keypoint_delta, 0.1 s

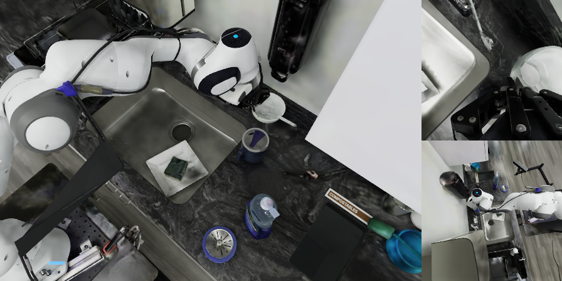R 124 823 557, 22 97 8, 97 -23 10, 6. Camera 955, -2 88 47, 100 2 0

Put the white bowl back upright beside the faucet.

R515528495504498503493501504
